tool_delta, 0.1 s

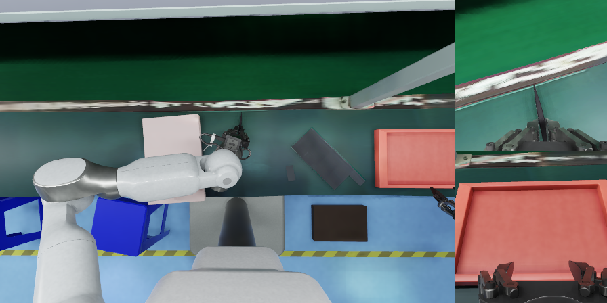R 681 761 -106, -1 82 57, 100 0 1, 74. L 16 823 108, 16 84 52, 96 0 -29, 11. Camera 849, -4 100 2, 100 4 0

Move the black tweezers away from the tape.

R500500500500500500499 L489491508500500500489
